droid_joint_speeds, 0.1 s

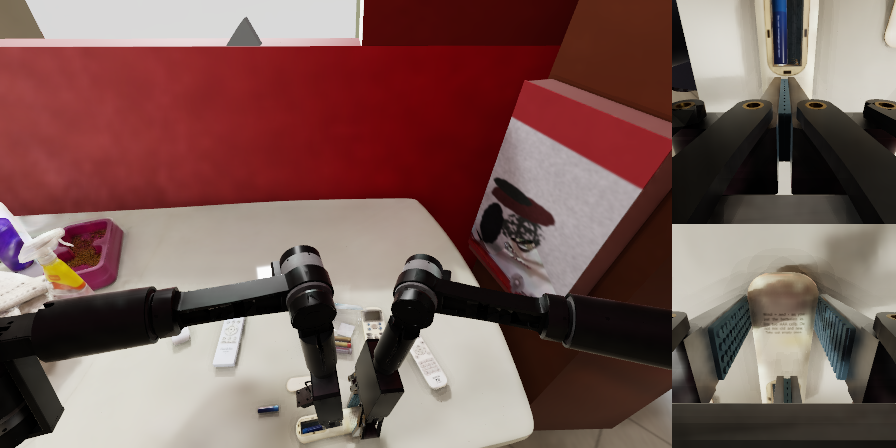R joints -23 74 -83 75 72 147, 358 -38 20, -4 19 -98, -99 -17 1, 43. L joints 16 88 -77 105 -83 6, 347 11 49, 1 -6 -100, 99 16 0, 0. Torso joints 270. Base. Camera 108 1 730, 77 0 -64, 0 -100 0

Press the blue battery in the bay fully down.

[0.00, 0.00, 0.00, 0.00, 0.00, 0.00, 1.00, -0.01, -0.35, -0.34, -0.01, 0.00, 0.00, 1.00, 0.000, 0.000, 0.000, 0.00]
